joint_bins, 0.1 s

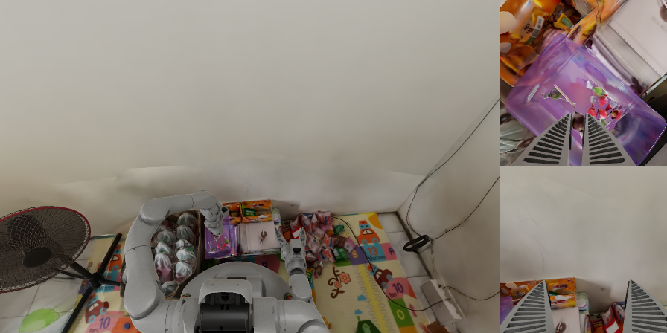R joints -107 2 5 -166 2 -40 3, 409 -247 551, 93 -1 -36, -1 -100 1, 119. L joints -40 24 122 -79 -119 55 23, 498 127 307, 7 4 -100, -64 -76 -7, 19. Camera -125 -64 1653, 64 0 -77, 0 -100 0

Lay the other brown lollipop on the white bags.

128 128 128 128 128 128 128 252 123 131 129 120 148 128 108 16
